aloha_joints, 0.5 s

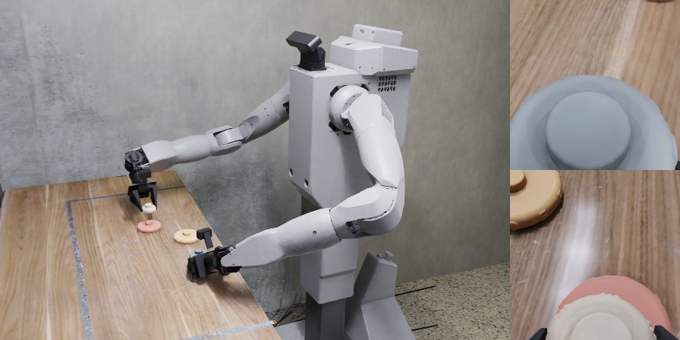R joints -38 -40 37 72 -15 -5 82, 644 -194 72, -6 81 -58, 100 7 -1, 51. L joints 51 61 -80 -90 50 -3 41, 568 173 15, 18 -86 -48, -98 -21 0, 73. Torso joints -275. Base. Camera 1016 1689 903, -36 -87 -34, -92 39 0
[0.891, 1.056, -1.403, -1.572, 0.868, -0.057, 0.712, 0.81, -0.663, -0.700, 0.643, 1.261, -0.266, -0.096, 1.428, 0.57, -0.275, 0.000, 0.000, 0.000]

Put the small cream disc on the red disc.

[0.891, 1.056, -1.403, -1.572, 0.868, -0.057, 0.712, 0.35, -0.670, -0.707, 0.659, 1.225, -0.284, -0.067, 1.412, 0.11, -0.275, 0.000, 0.000, 0.000]
